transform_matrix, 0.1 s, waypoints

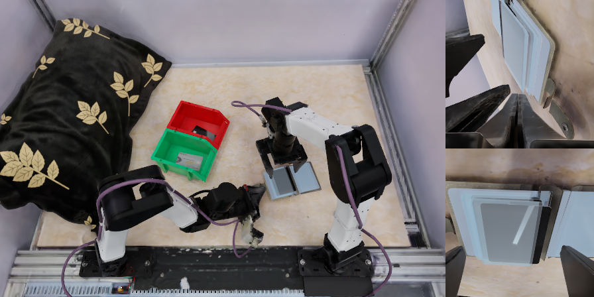R 271 -183 48, 1 1 -100, 27 -96 0, 77. L 202 -116 46, 27 -86 -42, -13 40 -91, 0. Camera -161 -34 953, 49 4 -87, 0 -100 -4
right matrix: 0.964 0.267 0.011 0.271 0.267 -0.964 0.007 -0.183 0.012 -0.004 -1.000 0.048; gripper: 0.077
left matrix: -0.953 -0.132 0.273 0.202 -0.304 0.402 -0.864 -0.116 0.004 -0.906 -0.423 0.046; gripper: 0.000

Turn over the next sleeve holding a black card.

right matrix: 0.964 0.267 -0.015 0.266 0.267 -0.964 -0.003 -0.186 -0.016 -0.002 -1.000 0.048
left matrix: -0.951 -0.127 0.281 0.202 -0.308 0.402 -0.862 -0.116 -0.004 -0.907 -0.422 0.047
